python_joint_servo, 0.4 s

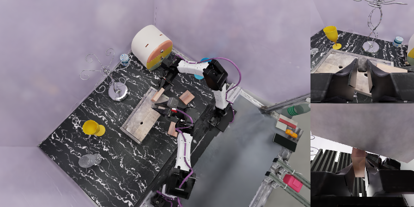R joints 2 122 85 -51 -85 71, 377 -121 192, -3 100 -9, -93 -6 -36, 21. L joints -66 107 75 40 -85 7, 329 -14 272, 94 33 0, 33 -94 3, 22. Camera 207 161 1056, 16 -23 -96, -79 -62 1
right.servo_j([0.033, 2.125, 1.482, -0.894, -1.491, 1.238])
right.gripper.move(0.021)
left.servo_j([-1.147, 1.871, 1.312, 0.700, -1.481, 0.114])
left.gripper.move(0.022)

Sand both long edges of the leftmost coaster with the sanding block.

right.servo_j([0.032, 2.039, 1.428, -0.861, -1.505, 1.670])
right.gripper.move(0.000)
left.servo_j([-1.152, 1.892, 1.331, 0.732, -1.499, 0.164])
left.gripper.move(0.000)
